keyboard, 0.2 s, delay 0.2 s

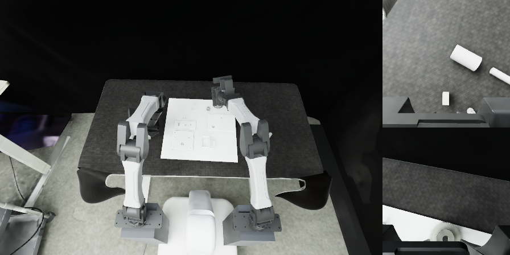R 151 922 731, -14 67 73, 98 0 19, 50. L -203 918 530, -45 88 -12, -25 0 97, 35. Camera 969, 0 85 52, 100 1 0

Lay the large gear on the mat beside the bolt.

R> a1 f5 w2 L> x1
